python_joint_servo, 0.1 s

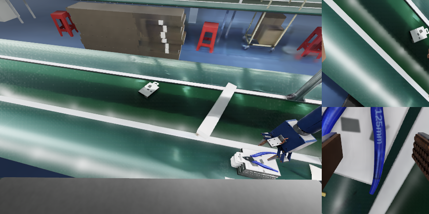R joints -18 -19 -136 96 63 -62, 234 -446 135, -1 0 -100, 99 16 -1, 57. L joints -86 10 -86 76 -137 110, 282 482 678, 56 0 -83, 47 -83 31, 75. Torso joints 49. Base. Camera 23 -1 684, 64 0 -77, 1 -100 0
right.servo_j([-0.308, -0.324, -2.376, 1.681, 1.104, -1.075])
right.gripper.move(0.057)
left.servo_j([-1.493, 0.173, -1.493, 1.318, -2.390, 1.918])
left.gripper.move(0.075)
torso.move(0.049)
base.move(0.000, 0.000, 0.000)

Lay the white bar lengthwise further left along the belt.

right.servo_j([-0.261, -0.358, -2.389, 1.708, 1.147, -1.092])
right.gripper.move(0.075)
